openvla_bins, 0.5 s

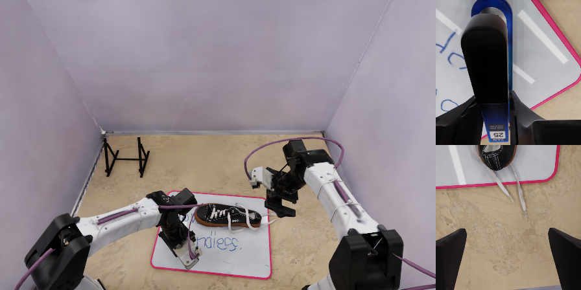R 204 190 770, -35 56 75, 15 -76 64, 89. L -141 331 797, 17 77 62, -74 51 -44, 25. Camera 876, -1 -65 -76

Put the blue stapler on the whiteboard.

128 128 128 128 128 128 255 128 131 129 128 128 128 0
